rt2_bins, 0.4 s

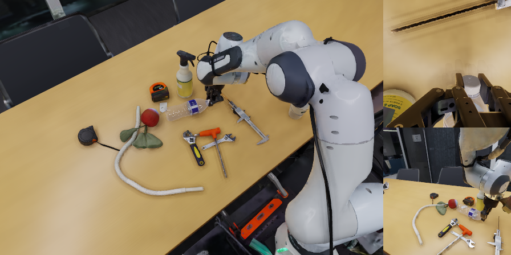R 624 -109 37, 4 18 -98, -97 23 0, 26. Camera 36 390 1057, 44 -30 -85, -57 -82 0

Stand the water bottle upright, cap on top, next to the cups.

0 124 122 168 128 129 128 217
